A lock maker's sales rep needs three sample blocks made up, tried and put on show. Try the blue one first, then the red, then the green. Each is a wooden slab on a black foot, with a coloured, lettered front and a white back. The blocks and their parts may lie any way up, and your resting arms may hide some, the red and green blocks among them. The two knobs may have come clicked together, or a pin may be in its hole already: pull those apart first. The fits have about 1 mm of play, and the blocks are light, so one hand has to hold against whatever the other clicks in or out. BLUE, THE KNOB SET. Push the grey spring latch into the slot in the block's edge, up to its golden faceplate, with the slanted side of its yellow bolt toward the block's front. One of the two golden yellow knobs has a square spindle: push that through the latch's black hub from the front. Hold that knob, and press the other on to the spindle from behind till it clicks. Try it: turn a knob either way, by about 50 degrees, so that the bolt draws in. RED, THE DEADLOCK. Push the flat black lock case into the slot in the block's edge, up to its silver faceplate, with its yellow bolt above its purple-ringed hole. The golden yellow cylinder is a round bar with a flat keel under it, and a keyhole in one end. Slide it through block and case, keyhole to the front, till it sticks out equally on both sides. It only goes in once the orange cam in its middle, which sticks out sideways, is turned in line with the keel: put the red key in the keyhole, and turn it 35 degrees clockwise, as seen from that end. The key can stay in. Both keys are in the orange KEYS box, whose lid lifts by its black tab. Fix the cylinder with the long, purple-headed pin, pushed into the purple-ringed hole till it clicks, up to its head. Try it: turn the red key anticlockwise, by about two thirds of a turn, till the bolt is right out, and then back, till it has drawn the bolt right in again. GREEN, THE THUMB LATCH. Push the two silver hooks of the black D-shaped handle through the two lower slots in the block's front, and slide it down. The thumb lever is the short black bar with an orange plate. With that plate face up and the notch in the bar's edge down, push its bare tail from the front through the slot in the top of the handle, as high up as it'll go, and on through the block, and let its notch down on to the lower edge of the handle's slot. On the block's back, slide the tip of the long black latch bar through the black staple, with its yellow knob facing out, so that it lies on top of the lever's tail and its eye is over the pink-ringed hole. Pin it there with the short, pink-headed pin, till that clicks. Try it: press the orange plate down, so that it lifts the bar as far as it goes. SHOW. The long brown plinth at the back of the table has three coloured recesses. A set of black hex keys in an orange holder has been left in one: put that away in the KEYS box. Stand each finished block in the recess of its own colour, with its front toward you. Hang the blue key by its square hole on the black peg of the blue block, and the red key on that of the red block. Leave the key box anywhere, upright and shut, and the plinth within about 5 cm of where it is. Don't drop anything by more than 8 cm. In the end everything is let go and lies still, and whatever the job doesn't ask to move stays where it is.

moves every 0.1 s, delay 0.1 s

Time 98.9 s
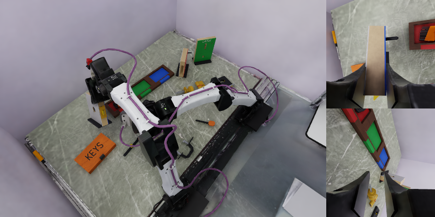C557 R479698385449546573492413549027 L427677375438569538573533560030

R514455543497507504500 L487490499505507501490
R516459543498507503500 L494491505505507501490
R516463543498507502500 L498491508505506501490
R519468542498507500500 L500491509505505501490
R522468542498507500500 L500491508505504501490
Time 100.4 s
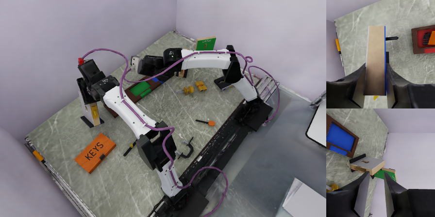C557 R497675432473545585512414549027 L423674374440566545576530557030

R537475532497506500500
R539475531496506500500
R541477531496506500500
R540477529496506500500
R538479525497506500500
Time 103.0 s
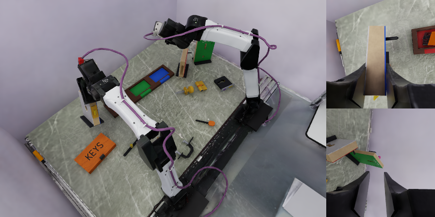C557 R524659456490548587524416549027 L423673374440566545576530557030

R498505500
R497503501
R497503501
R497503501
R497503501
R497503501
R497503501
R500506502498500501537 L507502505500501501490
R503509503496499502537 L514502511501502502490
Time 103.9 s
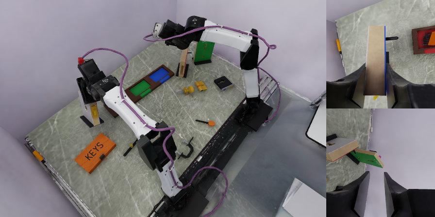C557 R524661456490549587523416550032 L422673374440566545576530558030

R509516504491499504526 L526504519503503503490
R513519504487498507500 L537506526505504504490
R514510502487497511500 L540505527507504504490
R514503500487497514500 L541501526509504505490
R512503497487496516500 L538498524511502506490
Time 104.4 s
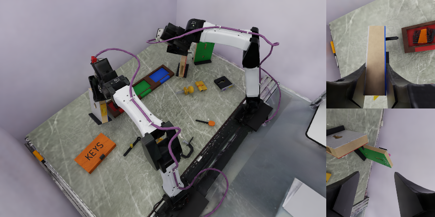C557 R528672458492560580520423560064 L433677380441564548578532553030

R511508496485495516500 L537499521512502506490
R511513495484495515500 L541500521512502505490
R509513494484494516500 L543501520513502505490
R508513492485494516500 L543502519513502505490
R507512488486494517500 L544503515514502504490
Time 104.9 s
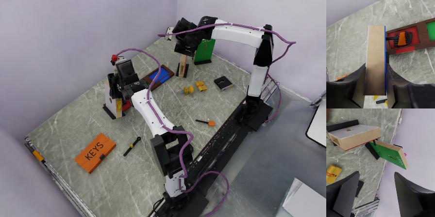C557 R536679458485573567527438574064 L449678387440557557580532552030

R506511487486494518500 L543502513514502504490
R504510487486493518500 L542502511515502503490
R504510486486493519500 L543502508516502503490
R503510484487493519500 L544503506516502502490
R502510482487492519500 L544503504516502501490
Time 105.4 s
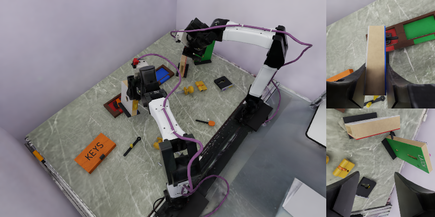C557 R543688455473582551531457585064 L466682390442548566582529550030

R501509481488492519500 L544504502516502500490
R500508481488492520500 L544505499517502499490
R500508480488492520500 L543507497517502499490
R499508478489491520500 L542510496516503497490
R499507477489491521500 L541511496516503496490
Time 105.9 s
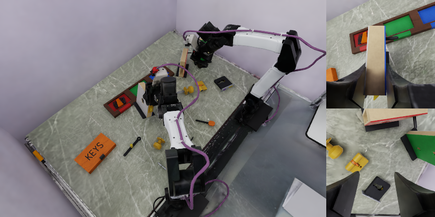C557 R550697449460584536533477591064 L484686389447539575585523548030

R498507476490491521500 L540513496516504495490
R496506477490490521500 L541515495515504494490
R493505478491489521500 L541516494515505493490
R492505478492487520500 L540517493514506492490
R487507481494484519500 L540517490514506491490
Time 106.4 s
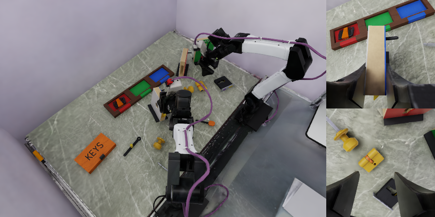C557 R554704441445581521530496595064 L500693386455533583589515543030

R482508485496482518500 L540516488514507490490
R479506489498481517500 L535513488514506491490
R476510491499478518500 L529509489513505491490
R475515492500475518500 L523506491512503492490
R476520490500473519500 L515501494510502493490
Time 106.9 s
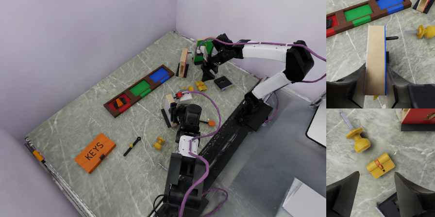C557 R553711437433574506515506599064 L513701382465529589594505535030

R477517489501472520500 L509498497508501495490
R479506491503477519500 L505498498506500496490
R480501491504479520500 L504499498505500497490
R483499490504480520500 L503501497504500497490
R486502489503481519500 L504502497504500497490
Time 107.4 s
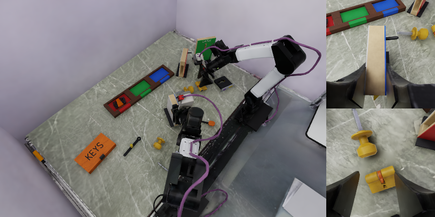C557 R549720435424565489491507599064 L515701381467525591594500534030

R489503488502482518500 L504502497503500497490
R489500488502484517500 L503500499
R490498488502485517500 L502499500
R491497488502486517500
R492497488501487516500
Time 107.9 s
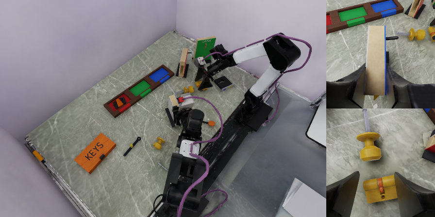C557 R547724433419555478476503597064 L516701381467523592594497534030

R493496488501488515500
R493494490500490512500
R494492491500492510500
R495492492499494508500
R496492492499495507500
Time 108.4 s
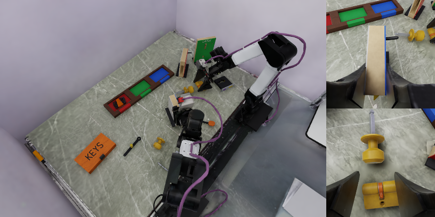C557 R546726432417549473469499595064 L516701381467523592594496535030

R497493492499495506500
R497493492498495506500
R498494492498496505500
R499496494498497504500
R500498496
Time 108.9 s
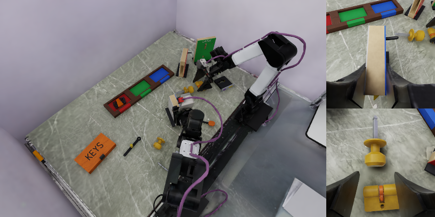C557 R546724430416545470466498594064 L516701381467523592594496534030

R500499498
hold
hold
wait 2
R497503499500501499495
R494505497500500499495
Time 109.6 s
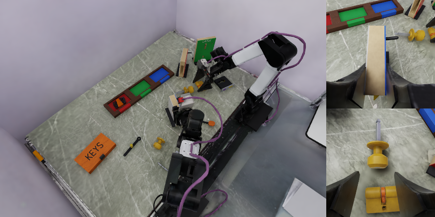C557 R545723429415542468464498593063 L516701381467523592594496534030

R489509496500500499493
R485511496
R485512497
R486510500501503499500
R488508503502504499500
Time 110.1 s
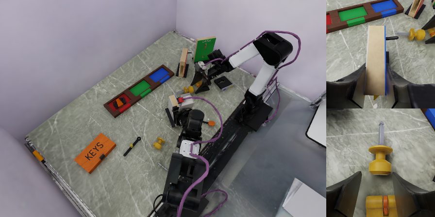C557 R542726427416541466462499593056 L516701381467523592594497535030

R489507503502504499500
R490506504502504499500
R490506503501503499500
R491506503501503498500
R493505503501503498500
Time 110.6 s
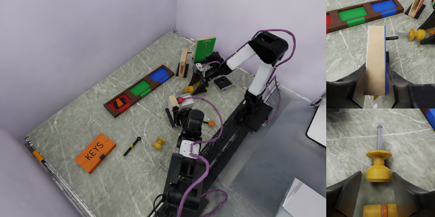C557 R539729426415541467463499593056 L516701381467523592594497535030

R494504503502503498500
R495503504502503498500
R496503504501503498500
R497503503501503498500
R498503504501503498500
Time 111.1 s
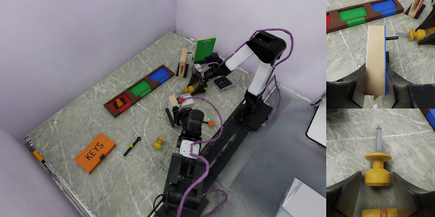C557 R538729426415541467463498593056 L516701381467523592594497535030

R498502503501503498500
R498503503501503498500
R499503502501502498500
R499502502
hold
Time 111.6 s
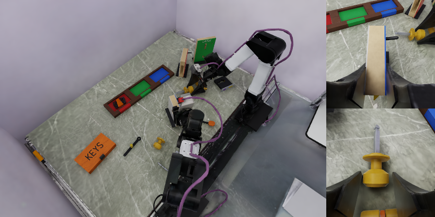C557 R537730427415542469465498594056 L516701381467523592594497535030

hold
hold
hold
R500499499500500500460
R500499499500500500460
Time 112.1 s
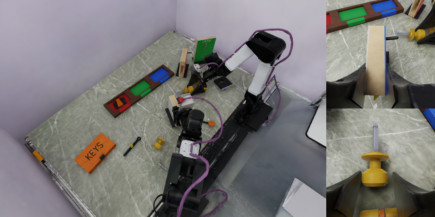C557 R537730427415543470466498594050 L516701381467523592594497535030

R500499500500500500460
R500499500500500500462
R500499500500500500462
R500499500500500500462
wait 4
R500497500 L499500499501500503490
R500494500 L498502497502499505490
R500486498498500500490 L498501497503499505490
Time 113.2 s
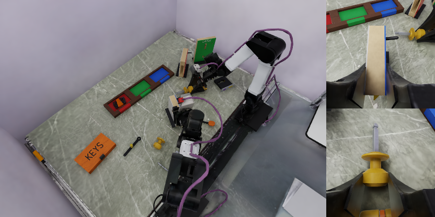C557 R537730427415543470466498594040 L516702380467523592594497534030

R499477496497500500490 L497498500503499503490
R497472489492499499490 L497495503503498502490
R495470483489499499490 L497496504502498502490
R495476474483499497490 L497497503
R497481467478498495490 L498498503
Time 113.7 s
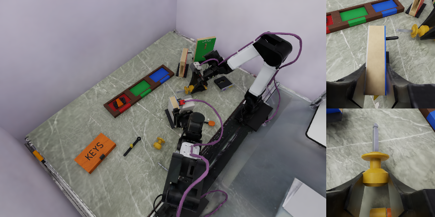C557 R537725424416543467466506594040 L516702379467521592594499534030

R498483463475498494490 L498498503
R498482463474498494490 L499498502
R498479463474498494490 L500497502
R499478463474498494490 L500497502
R501477463474497493490 L501498502
